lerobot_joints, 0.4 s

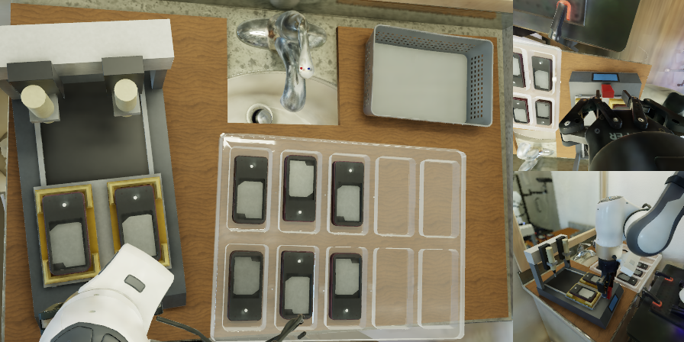R joints -13 -2 53 -156 4 154 24, 309 256 114, -2 0 -100, -20 98 1, 56. Camera 435 236 868, 8 -23 -97, 6 -97 23
{"j1.pos": -12.9, "j2.pos": -1.9, "j3.pos": 53.0, "j4.pos": -155.6, "j5.pos": 4.1, "j6.pos": 153.5, "j7.pos": 23.7, "grip.pos": 64}

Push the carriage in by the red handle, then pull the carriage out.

{"j1.pos": -14.8, "j2.pos": -2.1, "j3.pos": 54.4, "j4.pos": -156.8, "j5.pos": 3.3, "j6.pos": 155.1, "j7.pos": 24.3, "grip.pos": 64}
